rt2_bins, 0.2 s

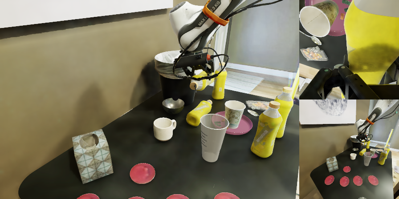R 598 -202 230, -16 -41 -90, 94 22 -27, 61. Camera 219 573 564, 61 -65 -46, -75 -66 -5

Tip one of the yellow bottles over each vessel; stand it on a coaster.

0 119 111 134 126 142 152 193
